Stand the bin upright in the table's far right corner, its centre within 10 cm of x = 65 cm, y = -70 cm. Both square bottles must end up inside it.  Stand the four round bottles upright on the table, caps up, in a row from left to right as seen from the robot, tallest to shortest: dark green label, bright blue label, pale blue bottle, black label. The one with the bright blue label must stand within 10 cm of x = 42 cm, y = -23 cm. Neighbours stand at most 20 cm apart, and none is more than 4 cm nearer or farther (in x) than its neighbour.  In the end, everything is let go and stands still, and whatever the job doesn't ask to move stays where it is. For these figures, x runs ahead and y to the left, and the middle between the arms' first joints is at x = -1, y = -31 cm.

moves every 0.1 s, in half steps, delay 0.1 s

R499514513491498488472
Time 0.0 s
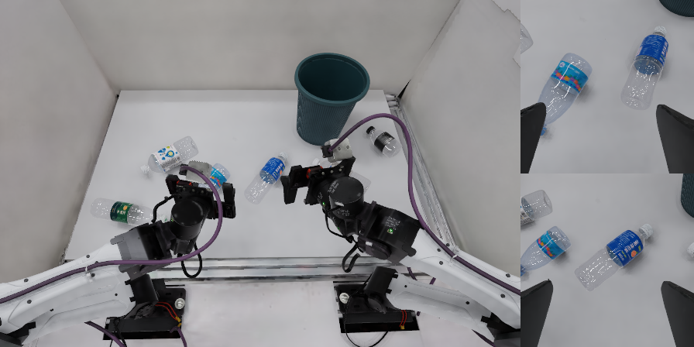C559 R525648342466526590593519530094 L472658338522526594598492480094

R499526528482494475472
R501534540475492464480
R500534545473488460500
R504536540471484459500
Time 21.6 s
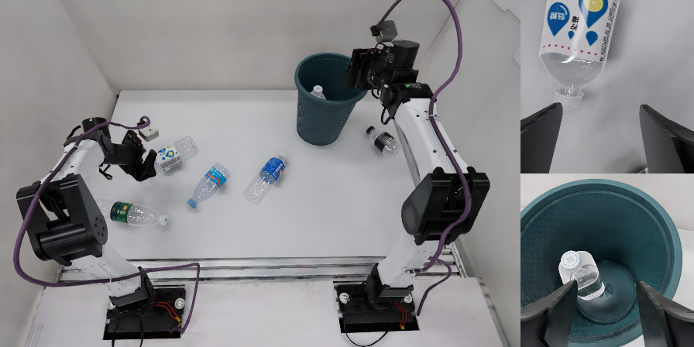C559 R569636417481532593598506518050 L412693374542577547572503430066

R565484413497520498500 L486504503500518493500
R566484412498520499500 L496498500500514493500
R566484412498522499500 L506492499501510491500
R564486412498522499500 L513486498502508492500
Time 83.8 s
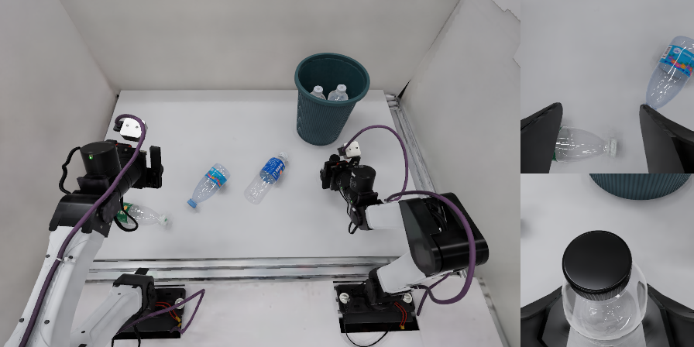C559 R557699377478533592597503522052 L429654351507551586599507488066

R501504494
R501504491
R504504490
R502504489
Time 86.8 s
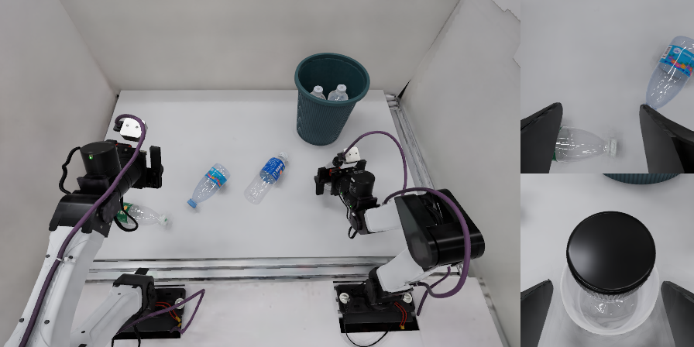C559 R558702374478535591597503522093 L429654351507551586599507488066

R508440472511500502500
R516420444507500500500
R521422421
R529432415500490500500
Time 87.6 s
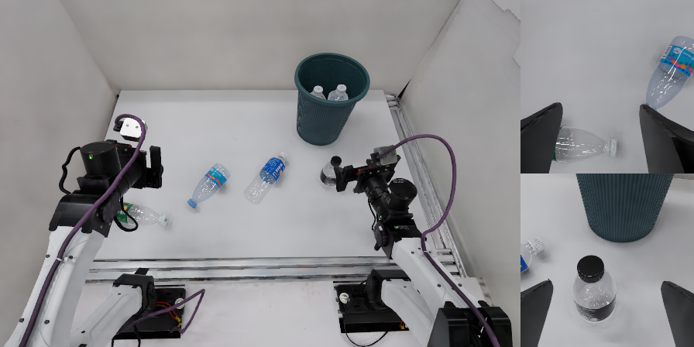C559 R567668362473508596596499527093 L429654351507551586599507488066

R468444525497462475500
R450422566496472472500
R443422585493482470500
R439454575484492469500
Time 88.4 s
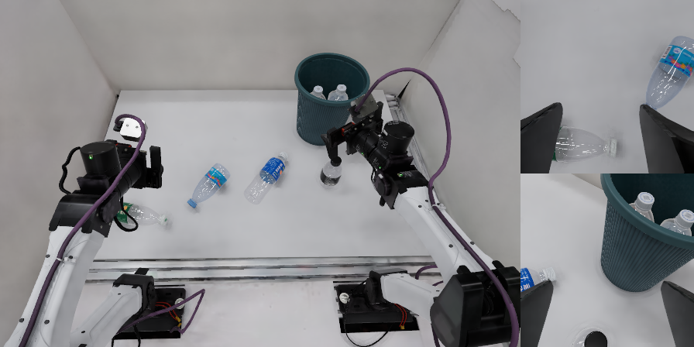C559 R550647381458519589587480545093 L429654351507551586599507488066

R478498536474508465500
R471488539477504465500
R467488546475500464500
R478504547472500462500
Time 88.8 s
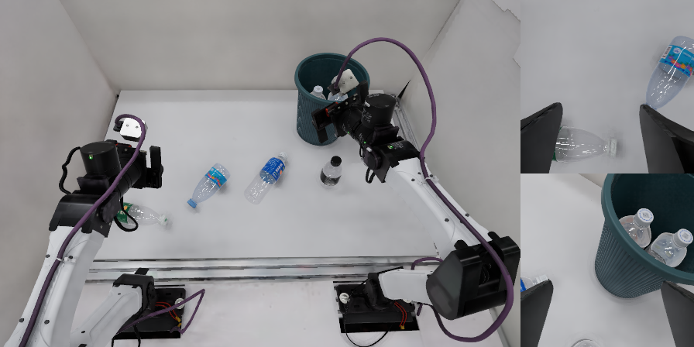C559 R544642389462529588585473546093 L429654351507551586599507488066

R485510543473500464500
R481520547473498464500
R482528541471496463500
R481524538475496468500
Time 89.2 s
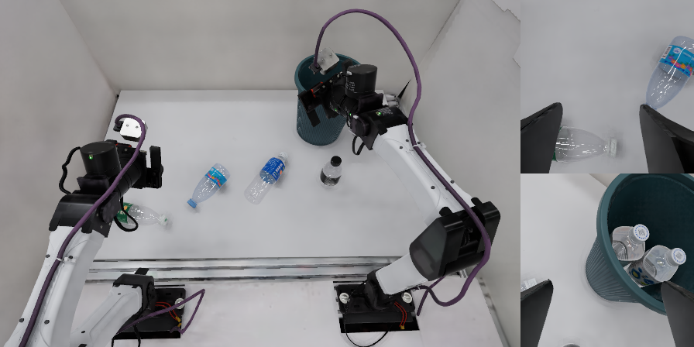C559 R539639400466541585580466549093 L429654351507551586599507488066

R486532531477494469500
R491540518477494472500
R495534516481494474500
R494530513483496478500
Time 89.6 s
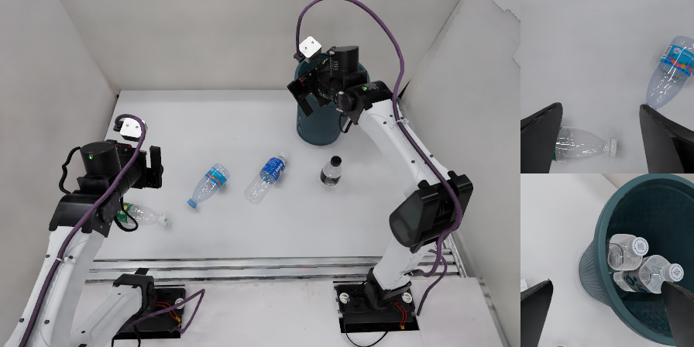C559 R536641407469550581576462553093 L429654351507551586599507488066

R496526502487496483500
R498524499488496485500
R498524499490496486500
R498520503491496488500
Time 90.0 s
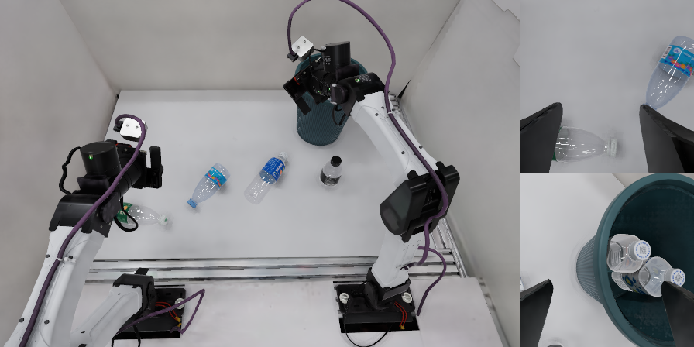C559 R535643409470554579573460555093 L429654351507551586599507488066

R497522505491496488500
R495526504490496486500
R496520502491496488500
R498516496493496489500
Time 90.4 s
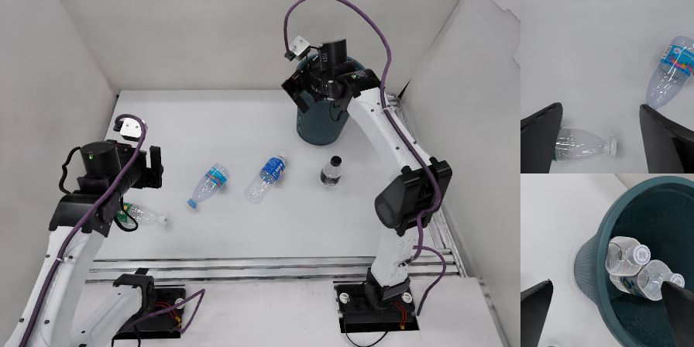C559 R534645412471556577572459557093 L429654351507551586599507488066

R501516491492498490500
R502510489494498491500
R501508491495498492500
R501510491495498492500
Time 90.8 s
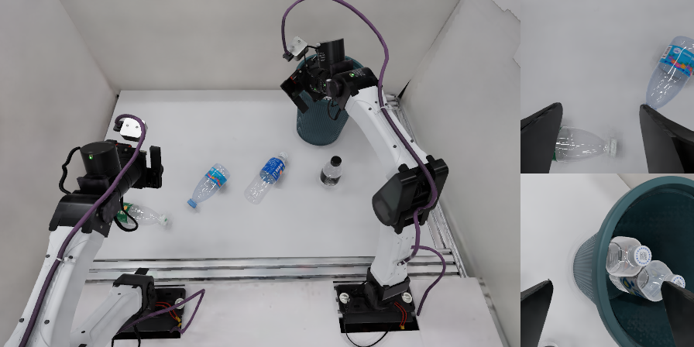C559 R534645412472557577571459557093 L429654351507551586599507488066

R500510493494498494500
R500508496
R501506498
R503504499
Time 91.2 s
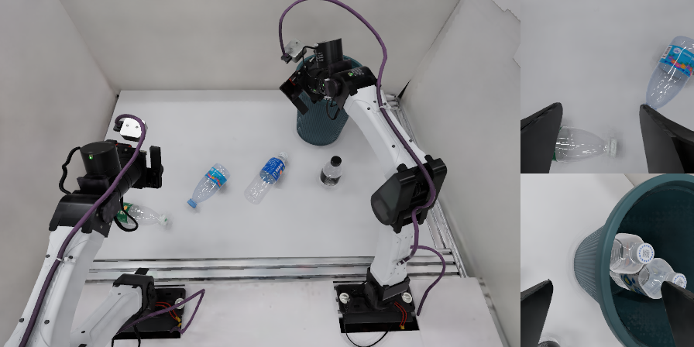C559 R534647411472560575569458559093 L429654351507551586599507488066

hold
hold
hold
R490514517499498497463
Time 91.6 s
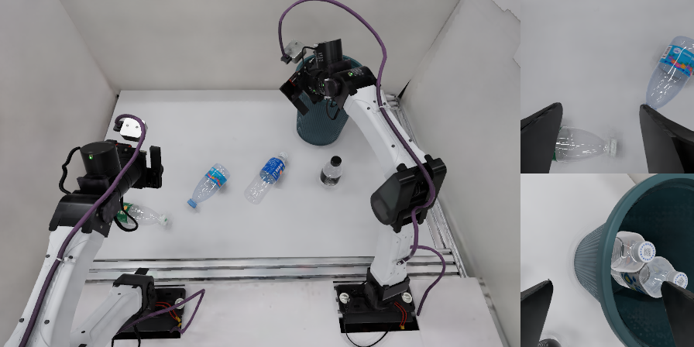C559 R534647411472560575569458559093 L429654351507551586599507488066

R484528530497496493463
R483528532497496493473
R490540524496498495500
R498536515
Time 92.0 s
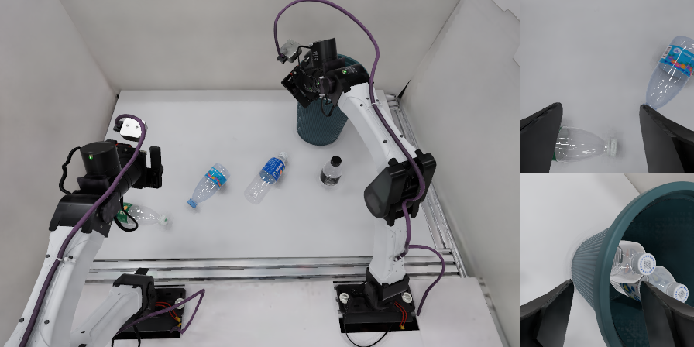C559 R532652415473562573567457561057 L429654351507551586599507488066

R503524514
R504528517
R502526515
R501524517
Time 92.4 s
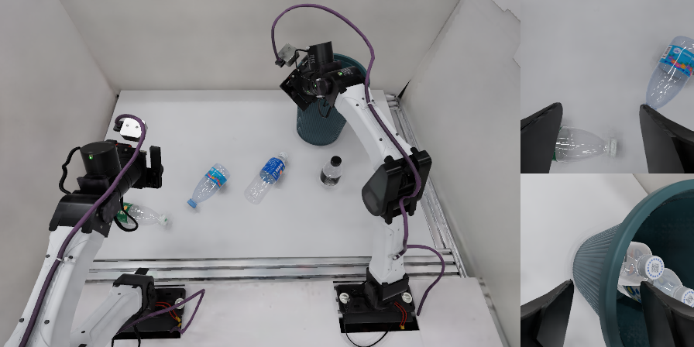C559 R532654416473563573567457561057 L429654351507551586599507488066

R501522517
R503524518
R503528518
R504528521
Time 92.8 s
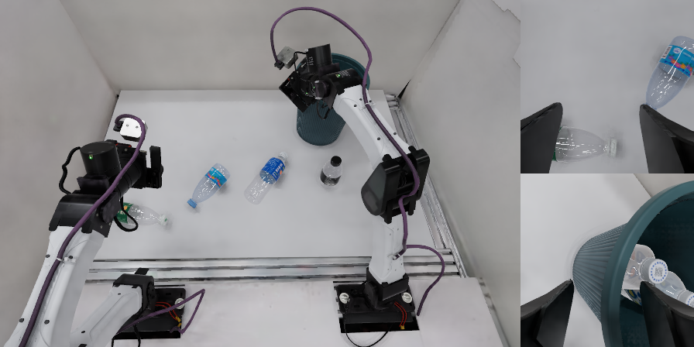C559 R532656417473563573566457561057 L429654351507551586599507488066

R506522518
R507516516
R509512512
R509510512
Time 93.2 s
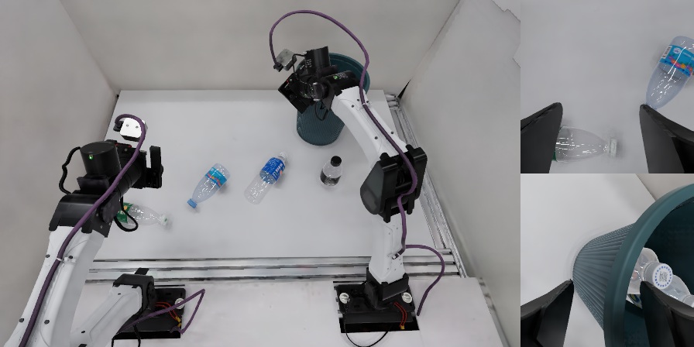C559 R531658418473563573566457562057 L429654351507551586599507488066

R510510511
R508510510
R509508508
R503502507
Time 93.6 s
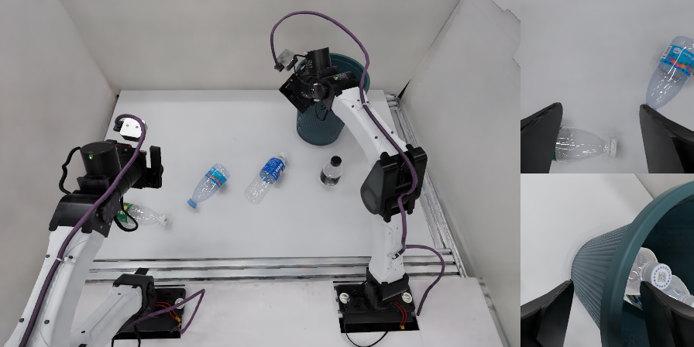C559 R532659419474563573566457561057 L429654351507551586599507488066

R498500503
R494500501
R496502500
R497504498
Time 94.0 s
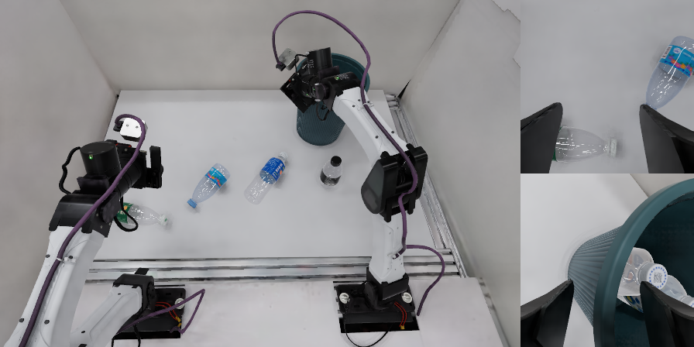C559 R533659420474562574567456560057 L429654351507551586599507488066

R497502498
hold
hold
R498500499500500500460
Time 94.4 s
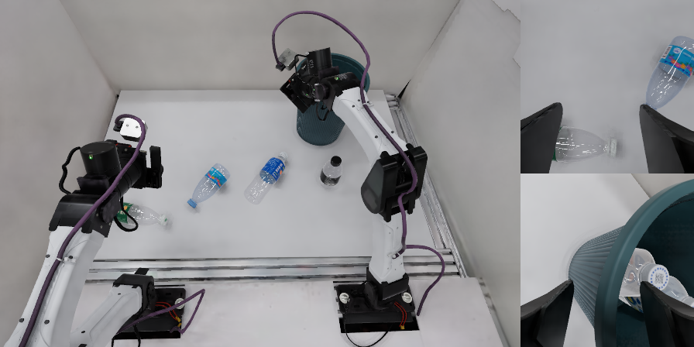C559 R533659420474562574567457560057 L429654351507551586599507488066

R500500500500500500460
R500500500500500500460
R500500500500500500482
R501468506507500500485
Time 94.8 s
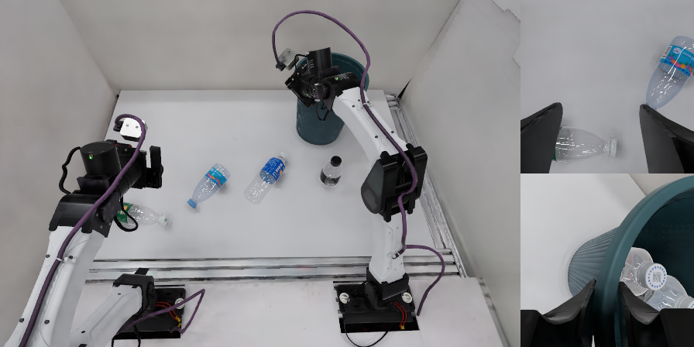C559 R533659420473561574567456560016 L429654351507551586599507488066

R503434511514500499485
R505408515519502500485
R507384516523502500490
R535388519522502499490
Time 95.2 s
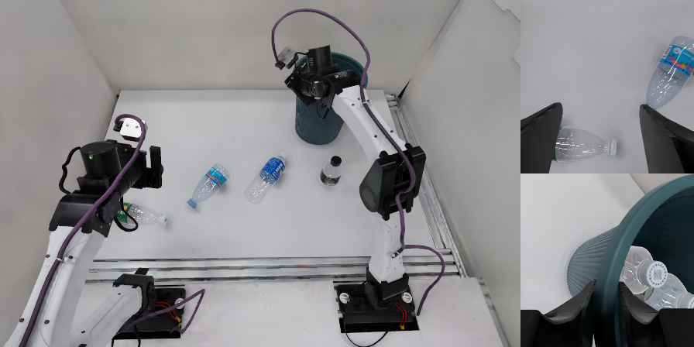C559 R532657420473562574566457561016 L429654351507551586599507488066

R567402520521502496490
R570422520517502496490
R587450519511502493490
R589458515511500493490
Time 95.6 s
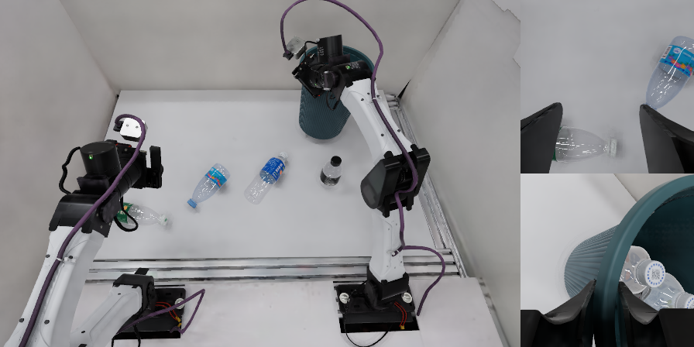C559 R539652422473561574567457560016 L429654351507551586599507488066

R580460514513496494490
R585462515512496496490
R584460512512494496490
R580454512515494495490
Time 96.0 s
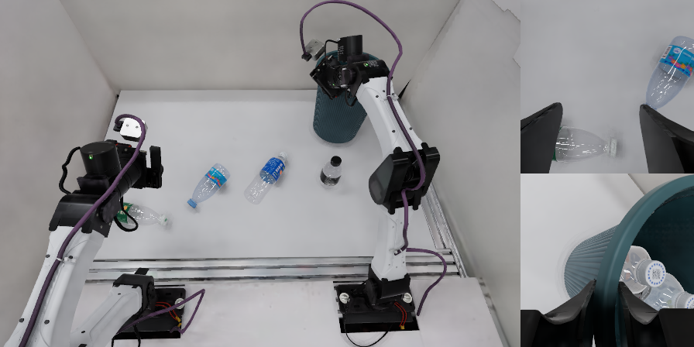C559 R552656423474565571568460562016 L429654351507551586599507488066

R564466511516494493490
R545476507513496494490
R528482503513496494490
R521482496511496497490
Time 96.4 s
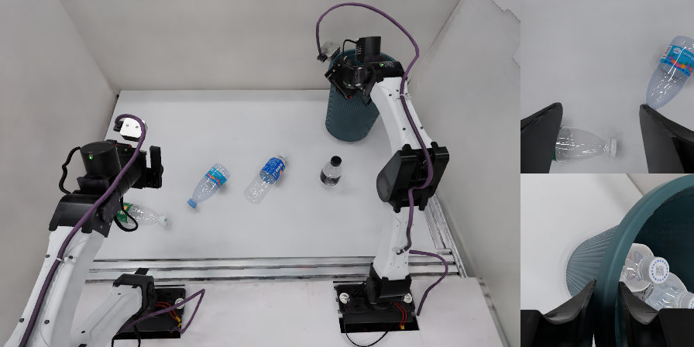C559 R561658426475564572566457562016 L429654351507551586599507488066

R519478493508498498490
R517482492507500500490
R514488492
R512492491
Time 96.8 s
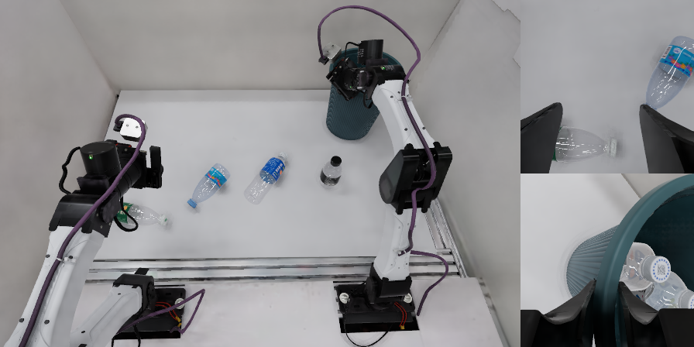C559 R562658426473563573565456561016 L429654351507551586599507488066

R511496490
R511500493
R510504492
R511502490
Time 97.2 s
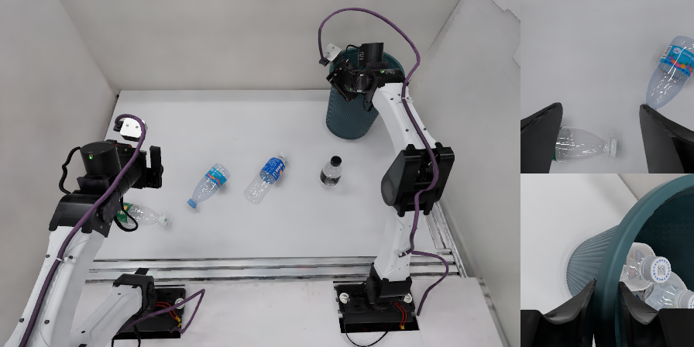C559 R563659426473561575566455560016 L429654351507551586599507488066

R510502492
R510502492
R510502492
R510502492
R510502492
R510502492
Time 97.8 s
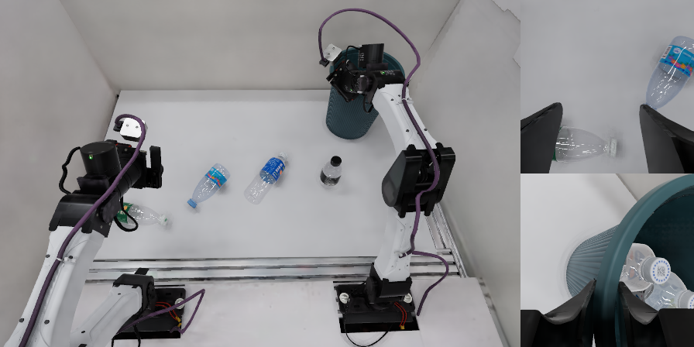C559 R563659426473560575566454560016 L429654351507551586599507488066

R510502492
R509502494
R509502494
R509502494
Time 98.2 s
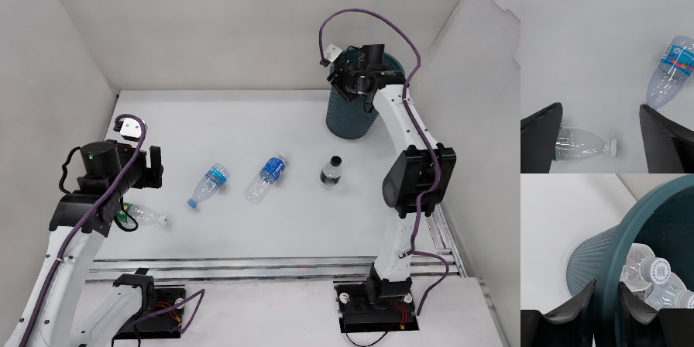C559 R563659425473560575566455560016 L429654351507551586599507488066

R506502494
R504502493
R504502493
R504502493
R503502495
R503502495
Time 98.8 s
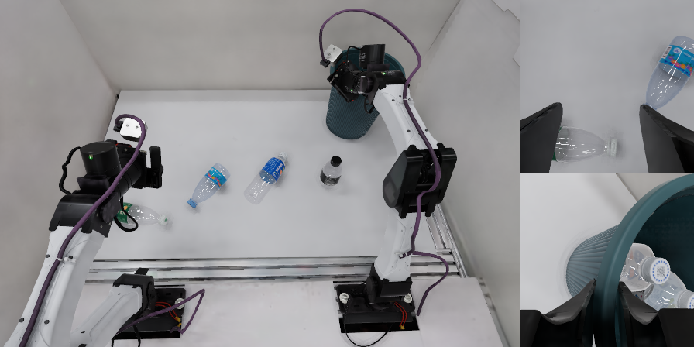C559 R563659425473560575565454561016 L429654351507551586599507488066

R502502497
R504502498
R504500498
R502502497497502501540
R501502498497502501540
R498500499499500502537
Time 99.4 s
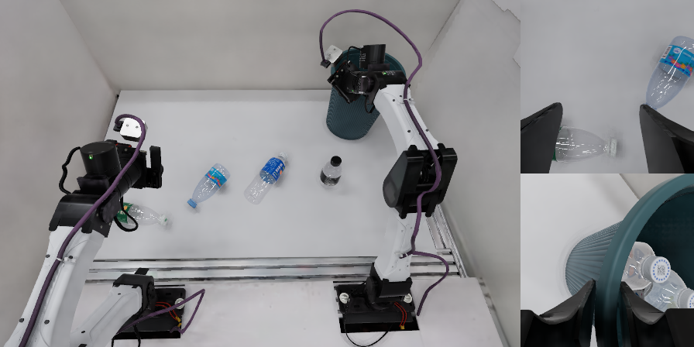C559 R565661423476564573565456561052 L429654351507551586599507488066

R488486512507498504500
R484478518511496505500
R484478518511496505500
R484478518511496505500
R484480518511496505500
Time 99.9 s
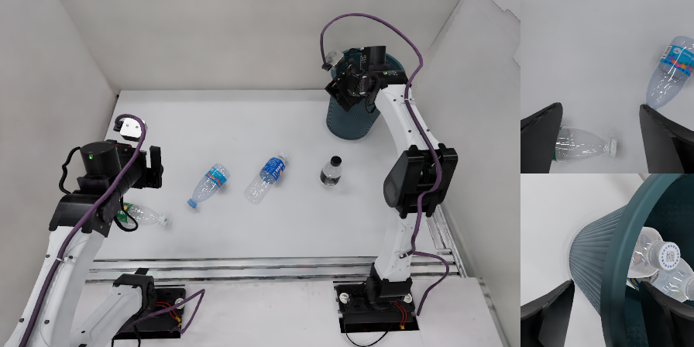C559 R566661423477565572566456561056 L429654351507551586599507488066

R482456503511496505500
R480434483510496504500
R463406461504502509500
R448380440499508516500
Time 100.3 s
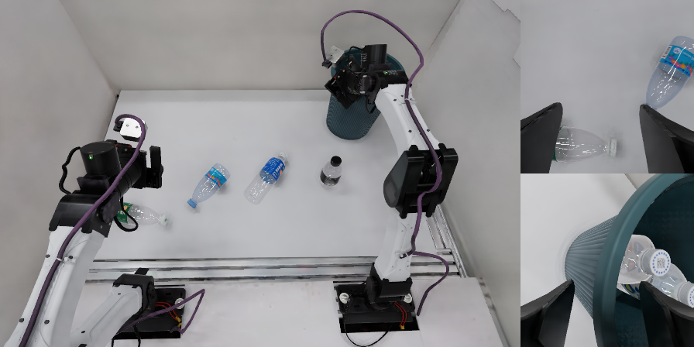C559 R565659424475562574566455560056 L429654351507551586599507488066

R429388425492518528500
R424416418483528534500
R451464430479526527500
R460504440470532526500
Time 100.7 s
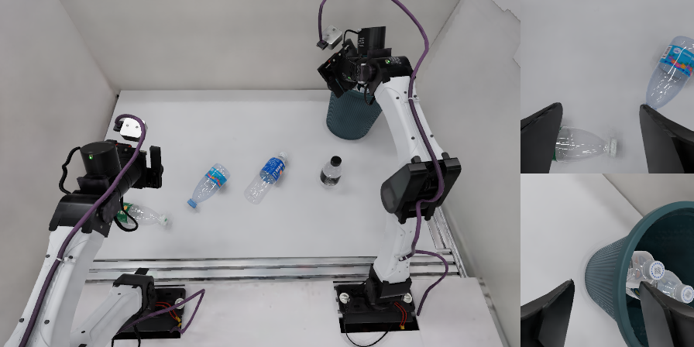C559 R553642418470557576573462557056 L429654351507551586599507488066

R464526445464534527500
R462542448460540527500
R456556454457540528500
R457582459452540524500
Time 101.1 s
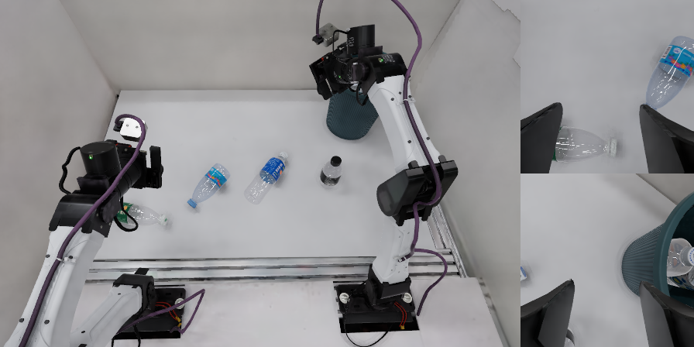C559 R545642410471563572585482549056 L429654351507551586599507488066

R464604464449542522500
R472620466445544518500
R473620464444544515500
R484594469457534509500
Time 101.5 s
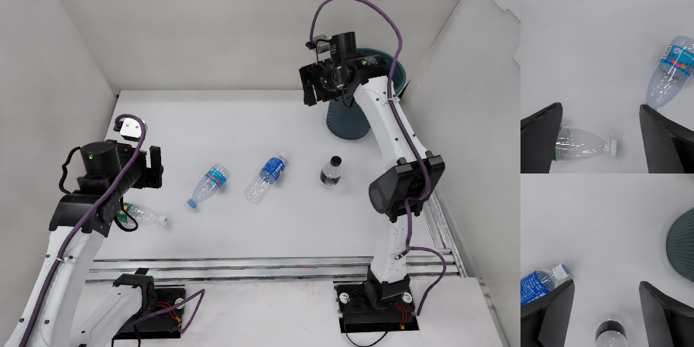C559 R539652407473572564592499539056 L429654351507551586599507488066

R482590465458532507500
R481584462458534507500
R486572466463528503500
R480588460458532500500
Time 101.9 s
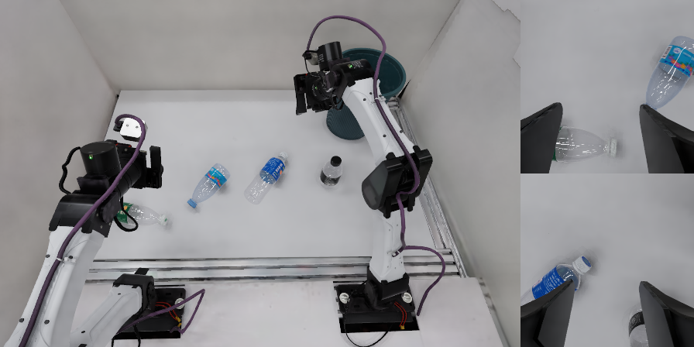C559 R534662405476580556596511525056 L429654351507551586599507488066

R476592455455536500500
R469590448452542501500
R463588442452544501500
R462584436452548498500
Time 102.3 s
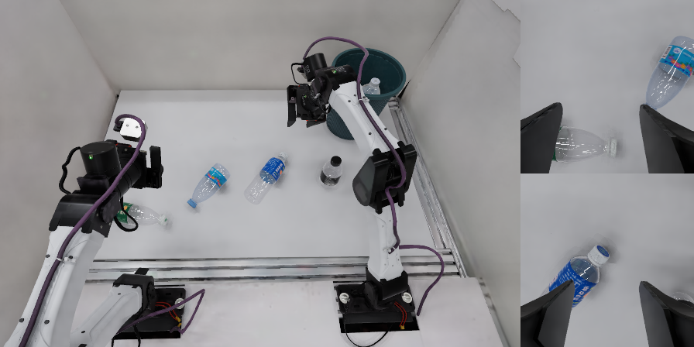C559 R529673400479587544598518509056 L429654351507551586599507488066

R462580432451550496500
R461572429452550494500
R468566431453550492500
R484552438461540490500
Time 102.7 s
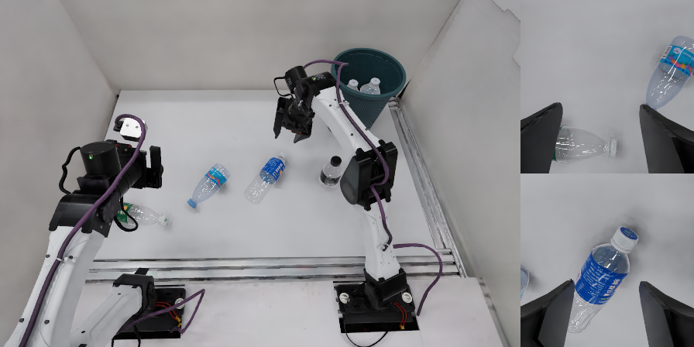C559 R520683394483594530597522486056 L429654351507551586599507488066

R492544444465538488500
R498538447469534486500
R497536449471532487500
R498540450472526485500
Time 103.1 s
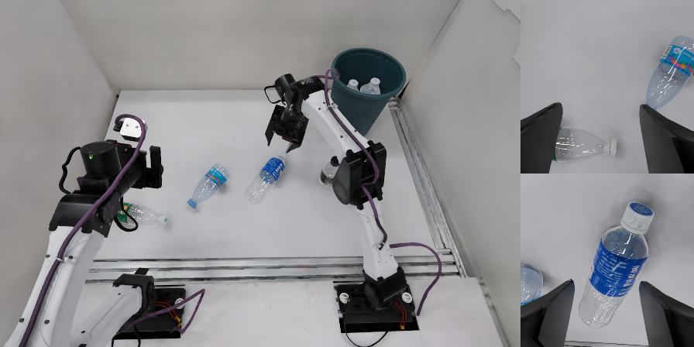C559 R514687388487597521592520467056 L429654351507551586599507488066

R502540452474522484500
R507536458476518485500
R510534461477516484500
R511534462479516485500
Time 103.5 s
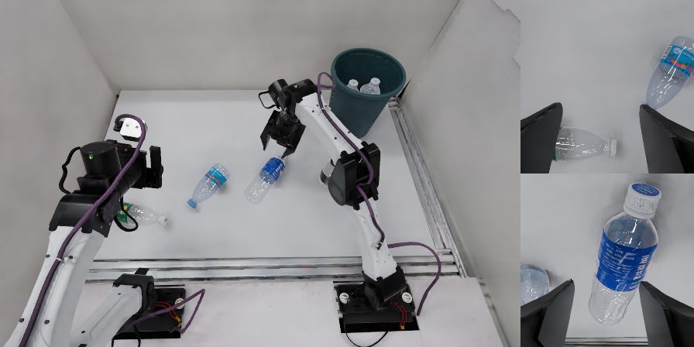C559 R512689385489598516590517459056 L429654351507551586599507488066

R509534463479514485500
R510534461479514485500
R514532462480510483500
R517530466482506484500
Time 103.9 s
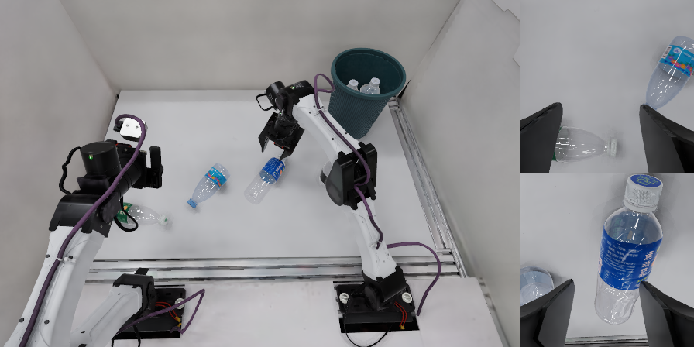C559 R510691384490599513587515453056 L429654351507551586599507488066

R519524469484504483500
R519520474486502484500
R519518474488502485500
R519520474486502484500
